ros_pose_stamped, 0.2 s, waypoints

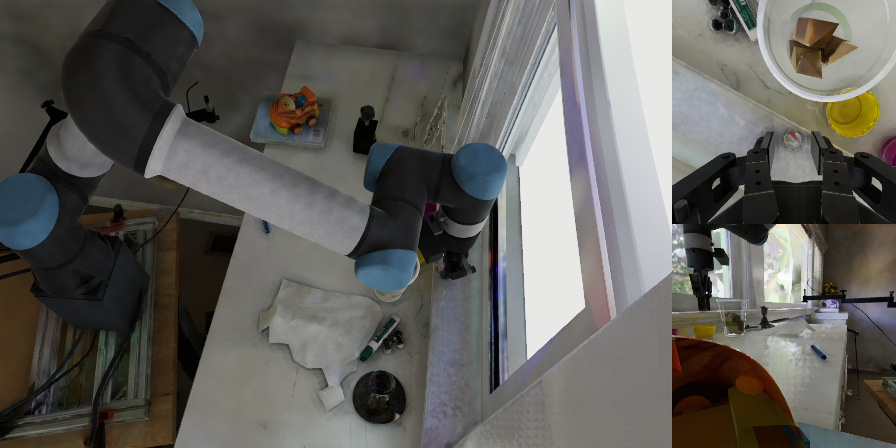R 731 20 96, 0 0 -100, -44 90 0, 33. Camera 567 -425 933, -4 52 -85, 100 8 0
pose: {position: {x: 0.7305, y: 0.0200, z: 0.0960}, orientation: {x: 0.225, y: -0.974, z: -0.001, w: 0.001}}
gripper: {position: 0.0333}

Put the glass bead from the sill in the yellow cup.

pose: {position: {x: 0.7305, y: 0.0200, z: 0.0960}, orientation: {x: 0.224, y: -0.975, z: -0.002, w: 0.001}}
gripper: {position: 0.0003}
